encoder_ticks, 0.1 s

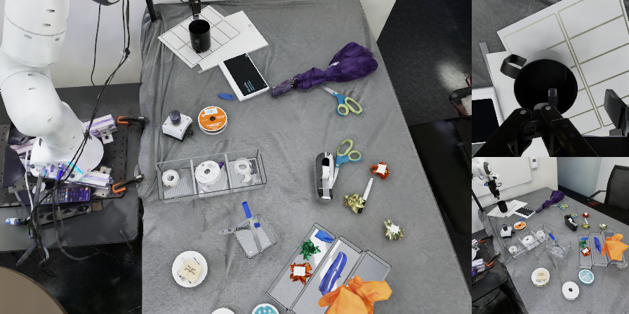R joints 25 32 31 -106 -20 132 51, 375 516 151, -2 1 -100, -24 97 1, 54. Camera 453 -558 1071, 3 45 -89, 100 -7 0
2335,2411,2401,839,1816,3552,2630,54

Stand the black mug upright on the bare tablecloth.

2351,2427,2390,875,1803,3528,2641,54
